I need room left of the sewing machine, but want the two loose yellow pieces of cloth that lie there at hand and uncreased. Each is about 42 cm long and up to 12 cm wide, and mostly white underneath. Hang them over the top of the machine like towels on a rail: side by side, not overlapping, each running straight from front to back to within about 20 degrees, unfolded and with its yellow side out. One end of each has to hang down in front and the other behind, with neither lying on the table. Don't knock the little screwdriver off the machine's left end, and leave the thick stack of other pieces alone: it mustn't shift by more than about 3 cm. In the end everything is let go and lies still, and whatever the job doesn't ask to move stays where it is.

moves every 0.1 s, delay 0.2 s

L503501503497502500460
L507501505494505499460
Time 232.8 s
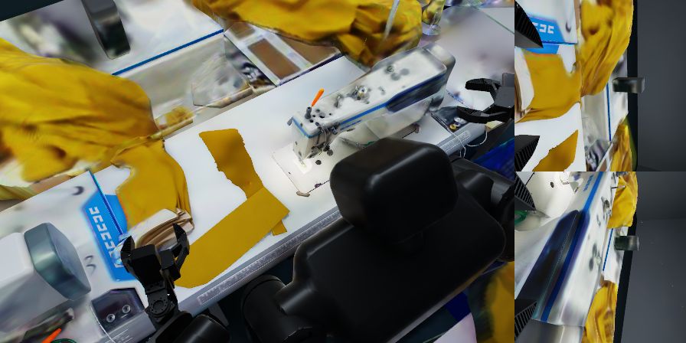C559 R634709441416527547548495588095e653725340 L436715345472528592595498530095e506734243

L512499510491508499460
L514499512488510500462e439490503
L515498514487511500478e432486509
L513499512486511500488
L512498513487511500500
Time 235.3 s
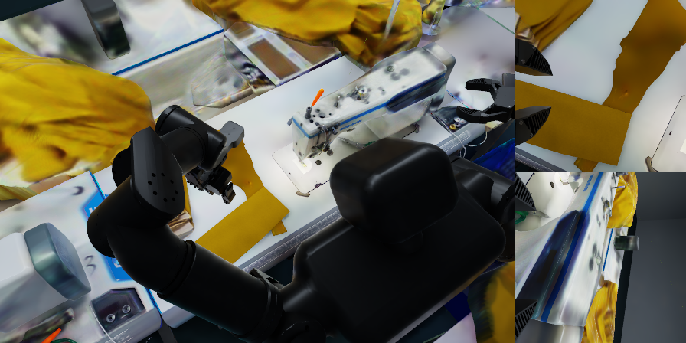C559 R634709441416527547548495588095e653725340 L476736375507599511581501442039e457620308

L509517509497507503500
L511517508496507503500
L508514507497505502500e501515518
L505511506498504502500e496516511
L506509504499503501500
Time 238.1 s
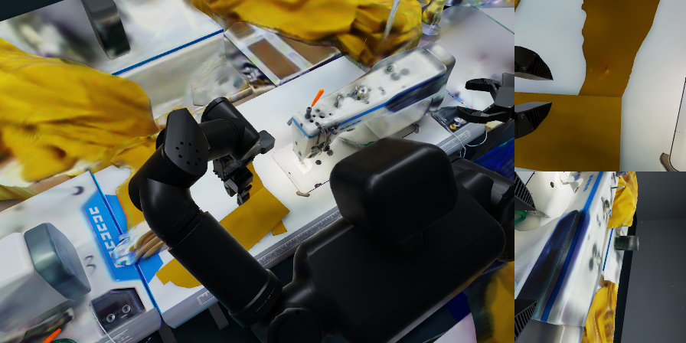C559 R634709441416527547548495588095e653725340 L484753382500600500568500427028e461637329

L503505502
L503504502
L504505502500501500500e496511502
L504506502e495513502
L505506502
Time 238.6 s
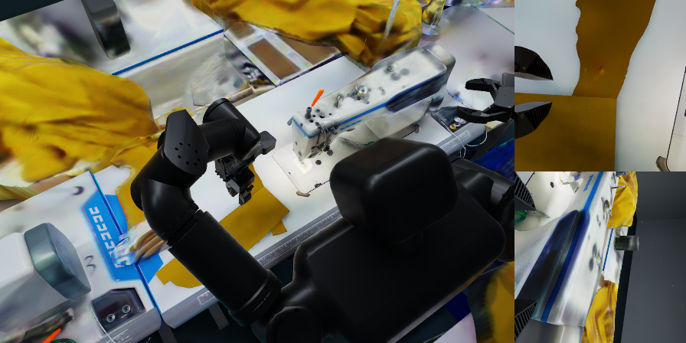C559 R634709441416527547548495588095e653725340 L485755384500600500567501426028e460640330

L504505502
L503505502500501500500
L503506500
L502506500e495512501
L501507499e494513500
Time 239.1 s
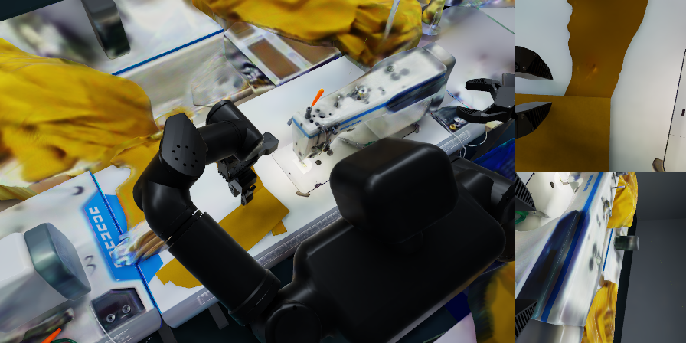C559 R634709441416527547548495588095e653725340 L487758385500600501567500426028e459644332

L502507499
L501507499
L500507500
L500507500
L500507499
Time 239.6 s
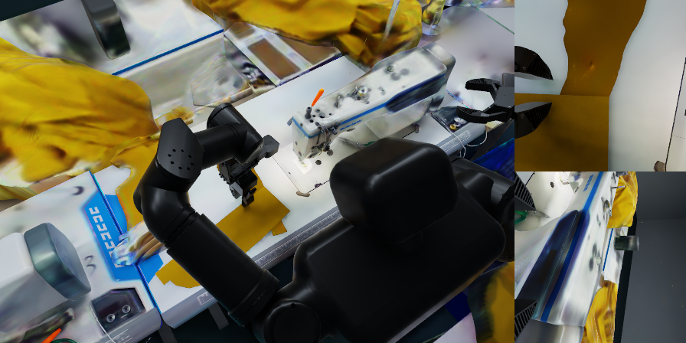C559 R634709441416527547548495588095e653725340 L487761385500600501567500426028e458648332

L501507499e496512500
L501508499e495514500
L500500500
L500500500
hold
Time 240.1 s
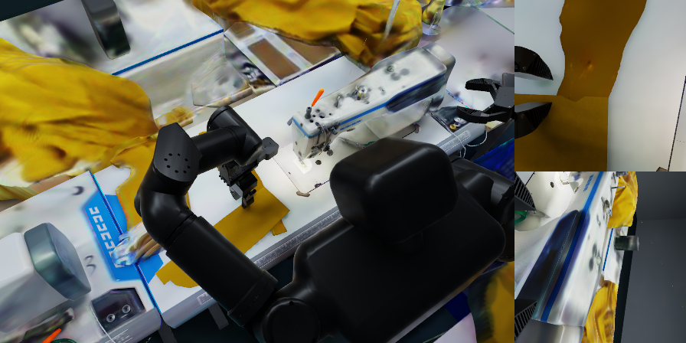C559 R634709441416527547548495588095e653725340 L487763385500600501567500426028e457651332

hold
L500500499
L500498499
L500498499500500500473
L501499499500500500473
L500500499500500500482
L500500499500500500492
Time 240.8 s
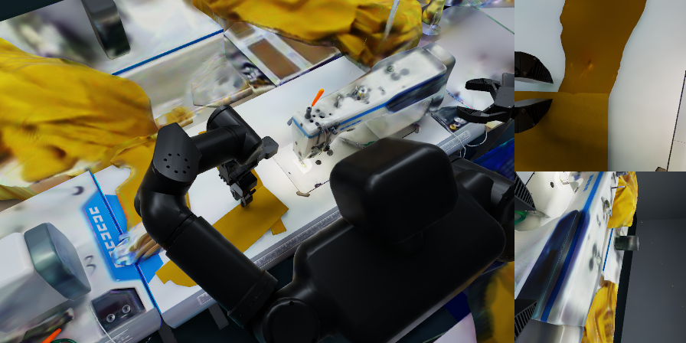C559 R634709441416527547548495588095e653725340 L487762386500600501567501426009e457651332

L501500499500500500492
L501500499500500500492
hold
hold
hold
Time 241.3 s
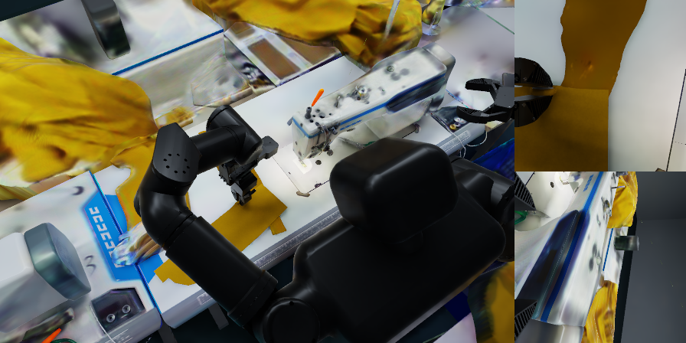C559 R634709441416527547548495588095e653725340 L487762385500600501567501426009e457650332

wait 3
L500489500
L500479500
L499462504501501500492
L499451505501502499492
L499445508503502499492
L498446508503502499492
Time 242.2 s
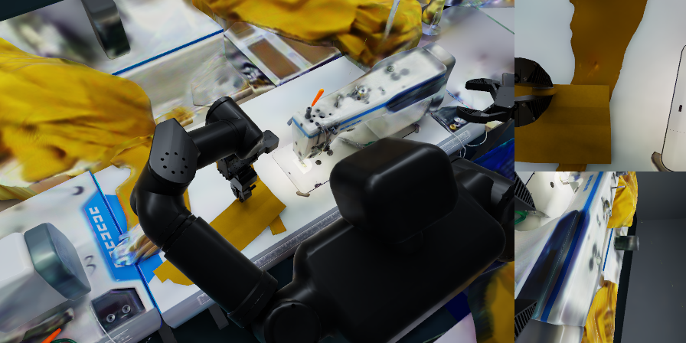C559 R634709441416527547548495588095e653725340 L487749385502600500566499425009e457643328

L498446509503504498492e498477482
L498447511504505497492e497479480
L500448511505506495492
L499447512506507495492
L497447514507508494492
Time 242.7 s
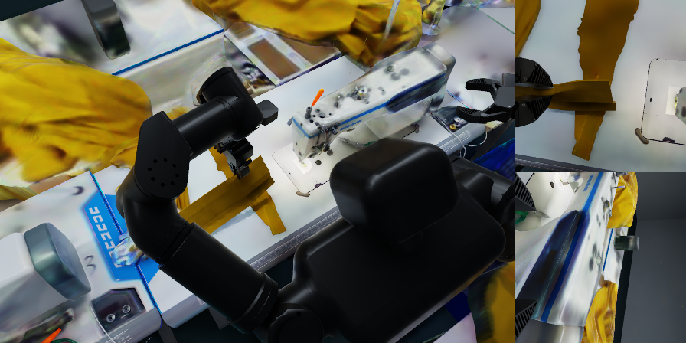C559 R634709441416527547548495588095e653725340 L487723388508600504560498420009e456631319

L497448515507509494492
L496449516508509493492
L496449518508509493492
L496449519509510492492
L497449520511511492492
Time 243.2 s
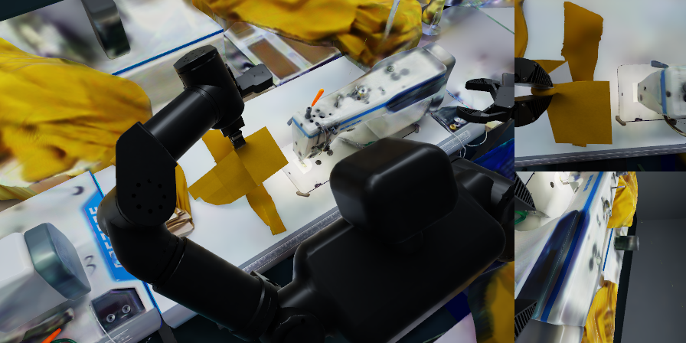C559 R634709441416527547548495588095e653725340 L486697395522597512545501411009e454625309

L495452519511510492492
L496454518511510493492
L496458518512510493492
L496461517512510493492
L496468515510508493492
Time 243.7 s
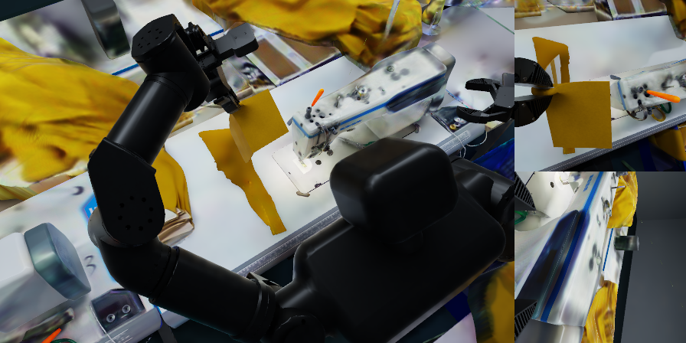C559 R634709441416527547548495588095e653725340 L486673404539589524526514405009e451626305

L496473513509506494492
L497481509507505496492
L497486507505503498492
L498493504
L499497502
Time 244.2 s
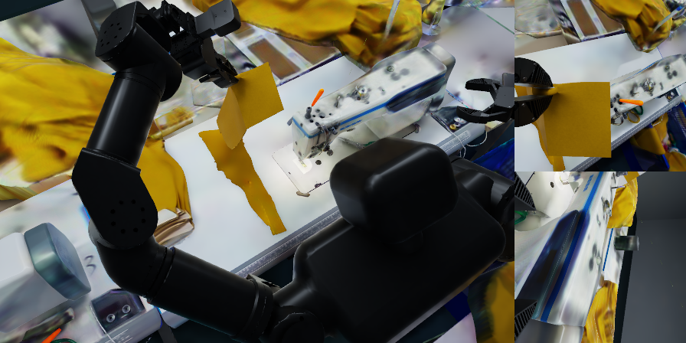C559 R634709441416527547548495588095e653725340 L485661409550581531517525405009e450629306

hold
hold
hold
R500498501501500499500e501499501
R502494505503500496500e506495504
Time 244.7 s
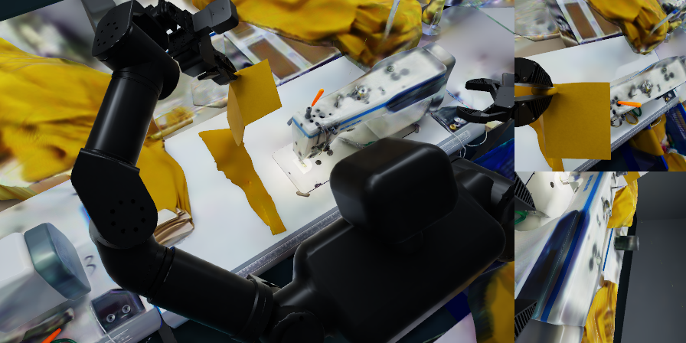C559 R634709441416527547548495588095e654725341 L484660409550581531517526405009e450629306

R503486511506499492500e512490508
R504479517508498489500e518484513
R503472521511498486500e521478516
R500465524514497483500e524473519
R494458527517495481500e525467523
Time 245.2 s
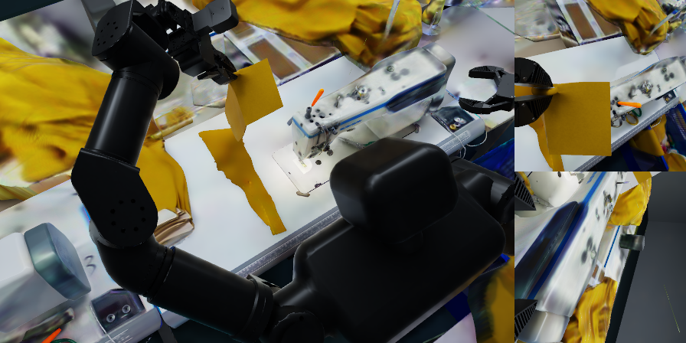C559 R635700448419533549544477587095e659718346 L484660410550581531517526405009e450629306

R487452529519493480500e524461527
R477447528520491479500e522456531
R465444526522489479500e518452534
R452442522523486479500e513448536
R439444517523483480500e506445539
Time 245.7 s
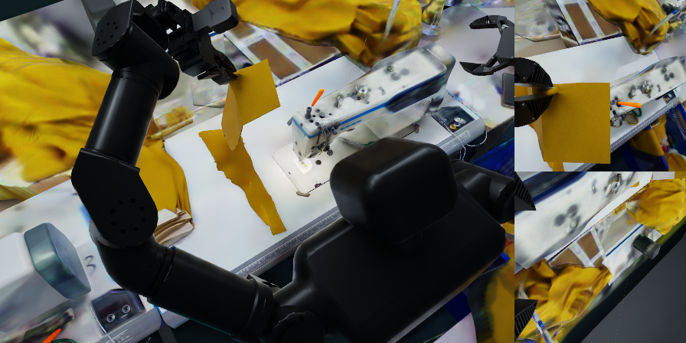C559 R625673462426542553515435574095e669698360 L484660410550581531517526405009e450629306

R427448510524480481500e499444540
R417455500523477482500e492444540
R408463489521475484500e484445540
R403472479520473485500e476448539
R402484468518471487500e470452537
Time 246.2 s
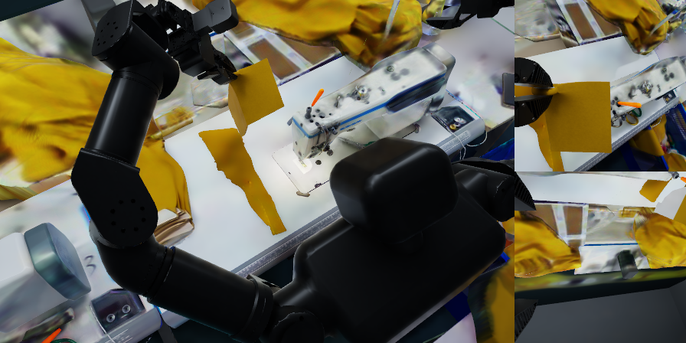C559 R585646464422546543467412535095e668670380 L484660410550581531517526405009e450629306

R404493458515470488500e464457535
R411503450513470489500e460461531
R418509443511469491500e457466528
R429516440508470492500e455471524
R440519439505472493500e456477520
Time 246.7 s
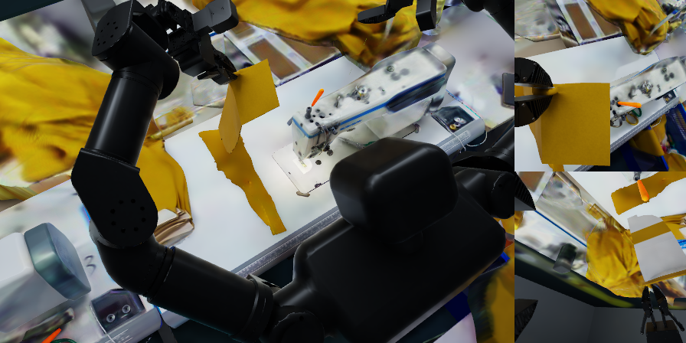C559 R536643440417554510445418483095e650648397 L484660410550581531517526405009e450629306

R451520441504475493500e458482516
R461520446502478494500e461486513
R471517452501480496500e467489509
R480515461501484497500e473493507
R487511472500489497500e481496504
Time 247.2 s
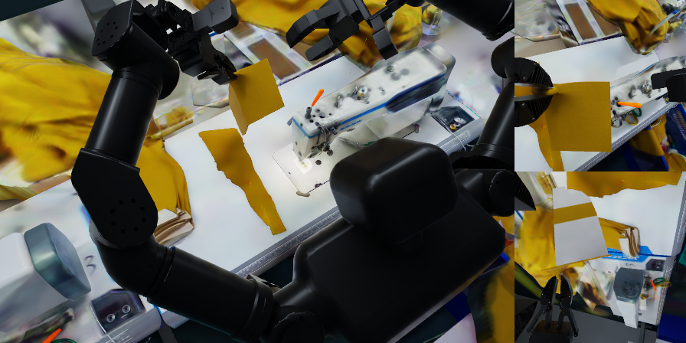C559 R512652409425563478451426454095e630638406 L484660410550581531517526405009e450629306

R493506484500494499500e488498502
R497502495e496499501
hold
hold
hold
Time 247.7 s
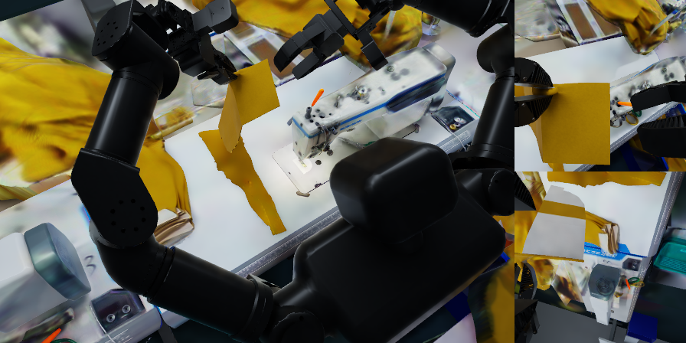C559 R508655402429564471455427449095e624636407 L484660410550581531517526405009e450629306

hold
hold
hold
hold
hold
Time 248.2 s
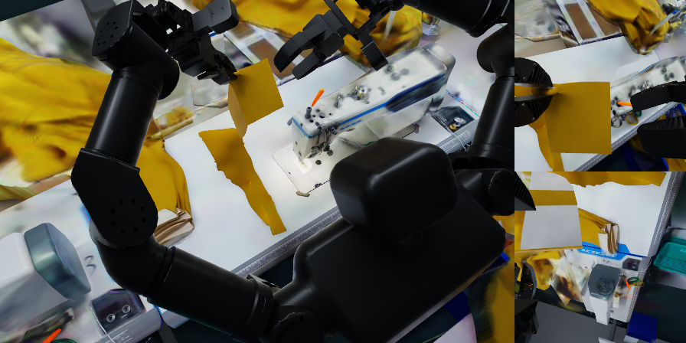C559 R508655402429564471455427448095e624636407 L484660410550581531517526405009e450629306

hold
hold
hold
hold
hold
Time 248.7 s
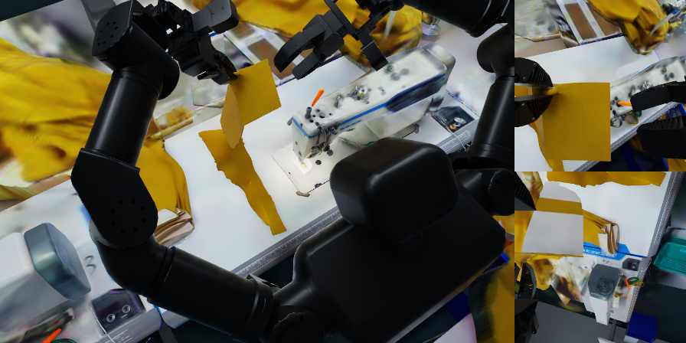C559 R508655402429564471455427448095e624636407 L484660410550581531517526405009e450629306

hold
hold
hold
hold
hold
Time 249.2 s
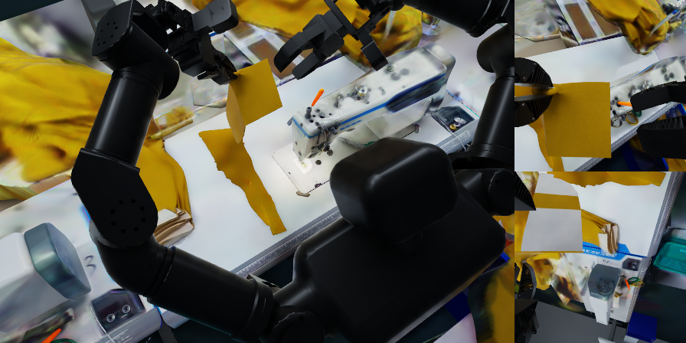C559 R508655402429564471455427448095e624636407 L484660410550581531517526405009e450629306

hold
hold
hold
hold
hold
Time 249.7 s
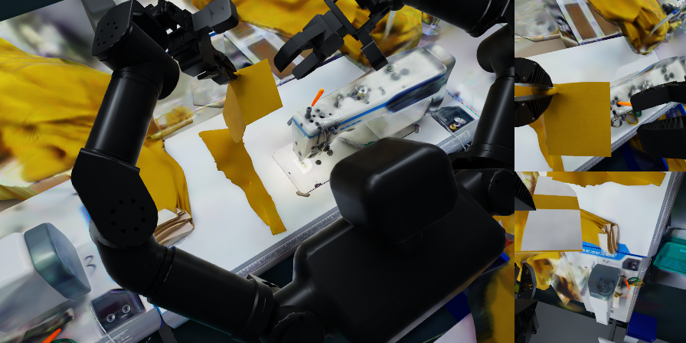C559 R508655402429564471455427448095e624636407 L484660410550581531517526405009e450629306

hold
hold
hold
hold
hold
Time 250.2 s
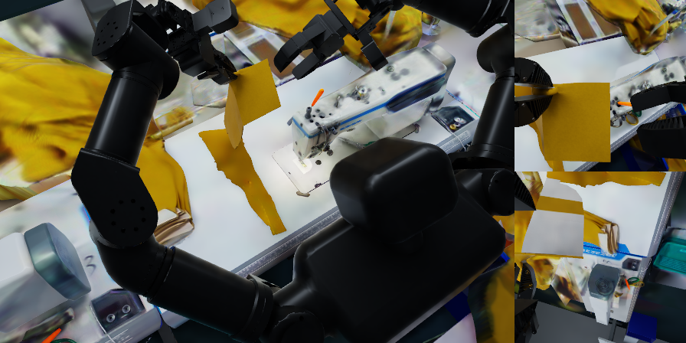C559 R508655402429564471455427448095e624636407 L484660410550581531517526405009e450629306

hold
hold
hold
hold
hold
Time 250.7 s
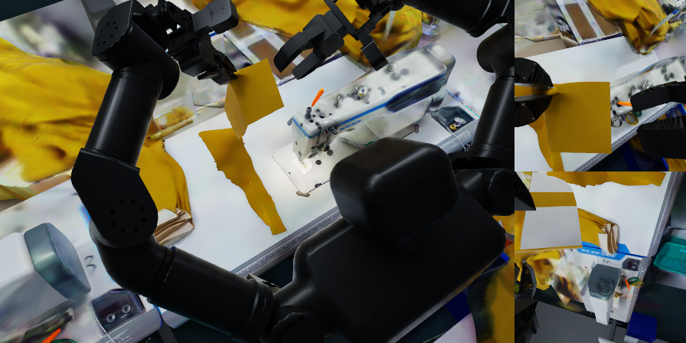C559 R508655402429564471455427448095e623637407 L484660410550581531517526405009e450629306

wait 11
R493505498500500499462
R488510497499500499462
R487511497499499500467
R493507499500500500482
R494504500
R494504499
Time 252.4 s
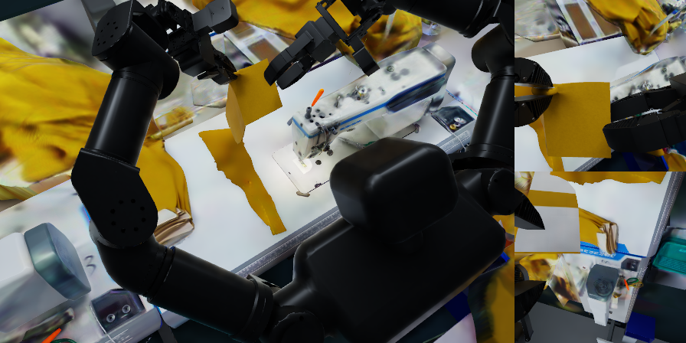C559 R504659401430565470455427449057e621637408 L484660410550581531517526405009e450629306

R494504499
R495504499
R495503499
R495503499
R495503498
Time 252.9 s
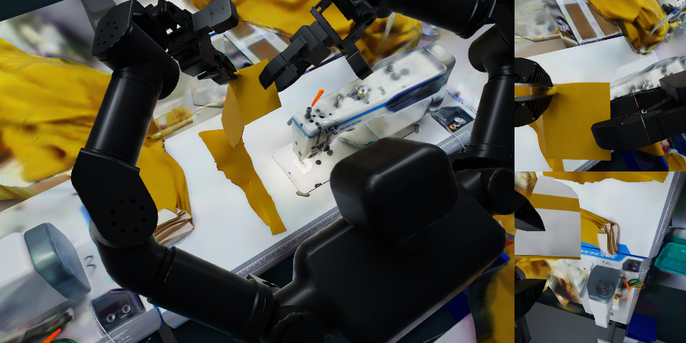C559 R502661401430565470455427449057e620637408 L484660410550581531517526405009e450629306

R495502498
R497501499
R498500500500499500460
R499500500500500500460
R499499500500500500460
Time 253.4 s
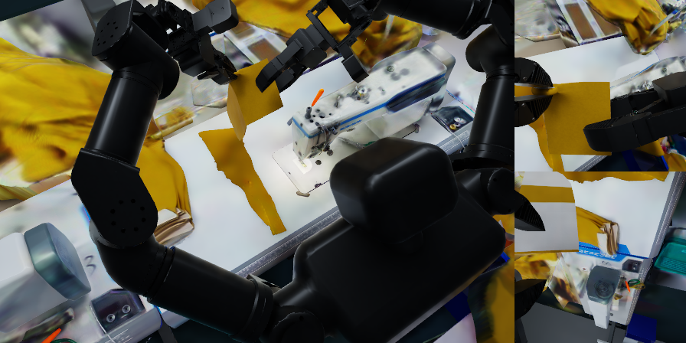C559 R501662400430565470455427448048e618637409 L484660410550581531517526405009e450629306

R499499500500500500470
R499498501500500500482
R499499500500500500494
hold
hold
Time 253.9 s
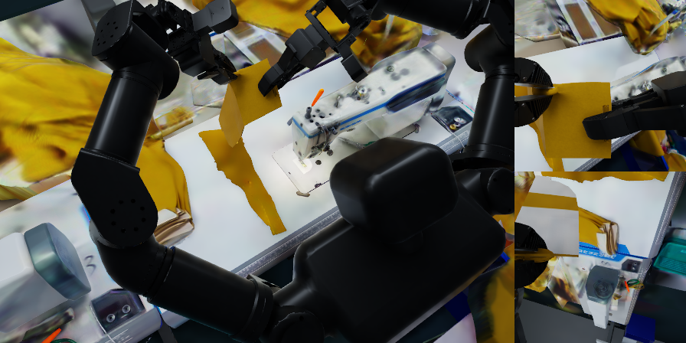C559 R500662400430565469455427448005e618637409 L484660410550581531517526405009e450629306

hold
hold
hold
hold
hold
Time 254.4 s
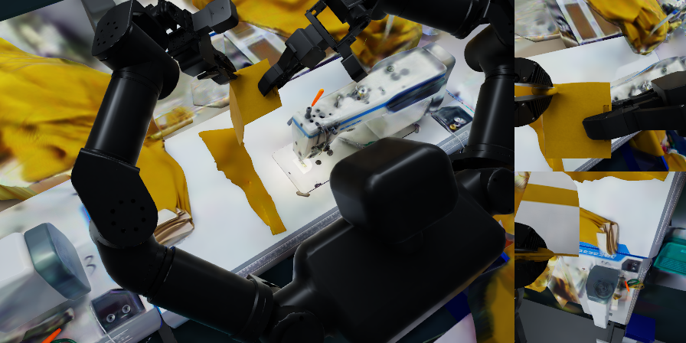C559 R500662400430565469455427448005e618637409 L484660410550581531517526405009e450629306

L500500500500500500516
L500500500500500500516
L500500500500500500512
L500500500500500500505
hold
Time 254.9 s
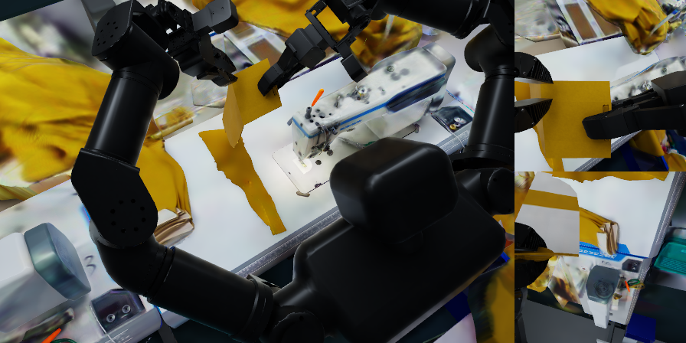C559 R500662400430565470455427449005e618637409 L484660410550581531517526405022e450629306

hold
hold
L495495497500500500515
L490490494500500500515
L482482491500500500511
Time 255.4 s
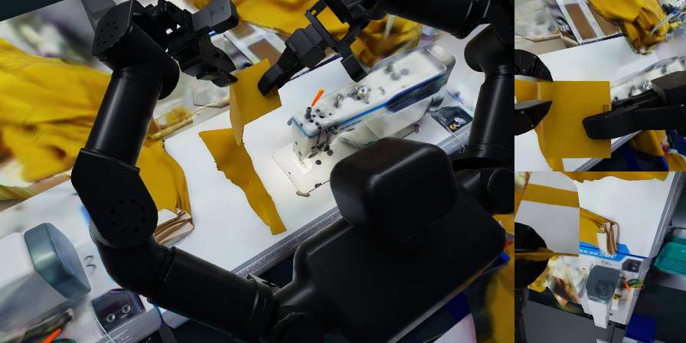C559 R500662400430565470455427449005e618637409 L484660409550581531517526405024e450629306

L478477488500500500505
L476474487
L476474487
L485485493
L495495499
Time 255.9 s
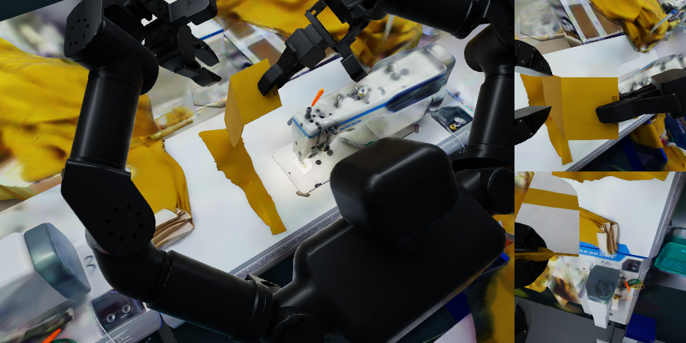C559 R500662400430565470455427449005e618637409 L474649402550581529516525404037e449628304

hold
hold
R502499504499501501496e504502500
R507495516496505504496e513509501
R515490534492511507496e526518501
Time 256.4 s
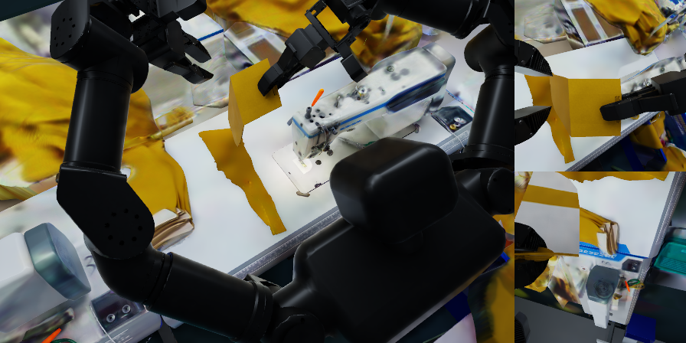C559 R500662400430565470455427449005e621639409 L473648402550581530517526405037e449627303

R526487551489516510496e537526499
R538487563488520512496e545531494
R551490575487524513496e552535487
R566494581487527513496e555535479
R582500583487530512496e557533469
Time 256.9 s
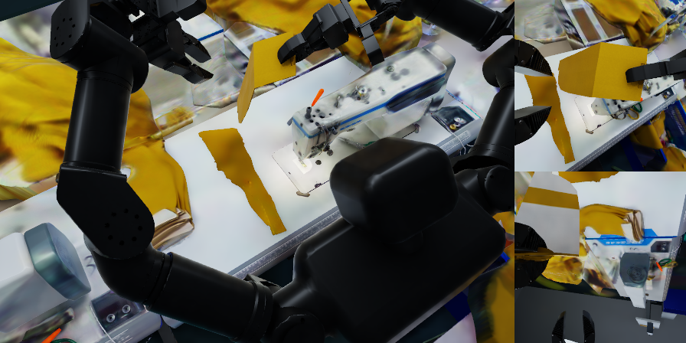C559 R516656428413546483458412477005e638650405 L473648402550581530517526405037e449627303

R596504579489532511496e556528460
R605508570491532509496e552522453
R609509557493531507496e545515450
R607508544495529505496e538508449
R599506531496526503496e530502452
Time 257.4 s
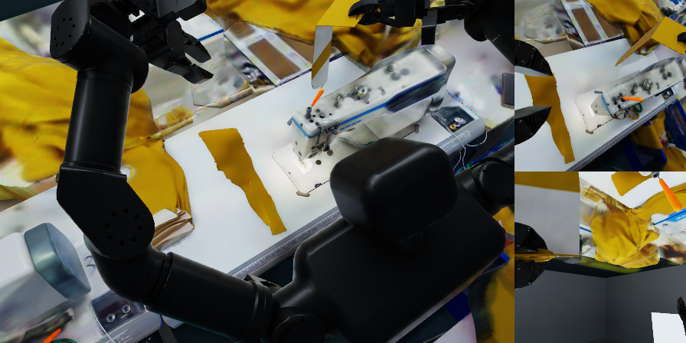C559 R566658467409530529473405515005e664663387 L473648402550581530517526405037e449627303

R585504519497522501496e522498458
R564501510499516501496e514497468
R537500504500509500496e508497481
R514501502500503500496e503499493
R504500501
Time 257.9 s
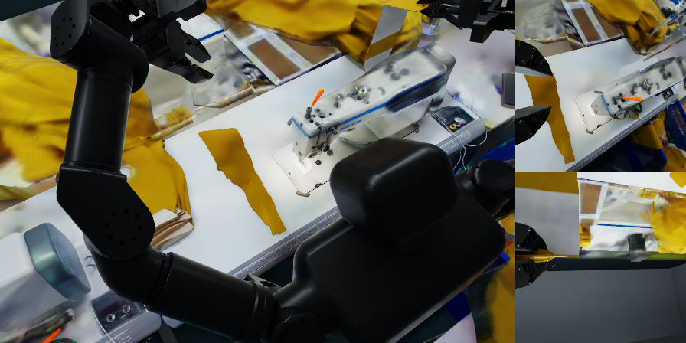C559 R604660476423529557483405526005e675664368 L473648402550581530517526405037e449627303

R502500501
hold
hold
hold
R510506490502501501496
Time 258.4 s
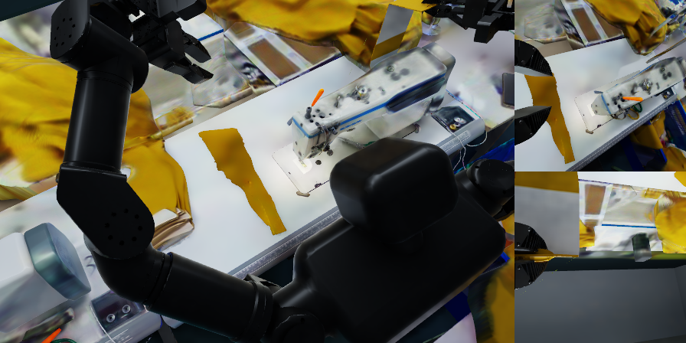C559 R605660476423529557483405526005e676664365 L473648402550581530517526405037e449627303

R520511480503501503496
R525515477503501503496
R521516477504500503496
R520517476505500503496
R521517478504501503496
